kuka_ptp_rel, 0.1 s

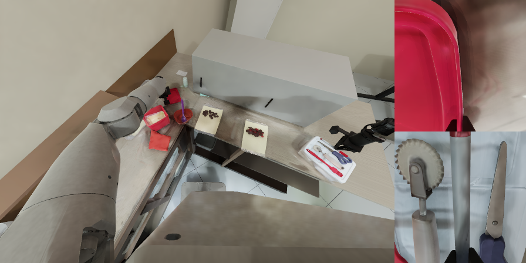R joints 1 -99 38 86 -35 -32 48, 356 -725 132, -7 -5 -100, 65 -76 0, 8. L joints 65 24 -87 -27 -64 -40 29, 829 344 26, 32 12 -94, -34 94 0, 4. Torso joints -135. Base. Camera 161 63 741, 43 1 -90, 1 -100 -1

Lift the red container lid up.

R: PTP_REL {A1 -0.03, A2 -0.07, A3 0.00, A4 0.00, A5 -0.06, A6 0.00, A7 0.00}
R: GRIP(0.0)
L: PTP_REL {A1 0.13, A2 0.46, A3 0.23, A4 -0.80, A5 0.29, A6 -0.01, A7 0.57}
L: GRIP(0.0)
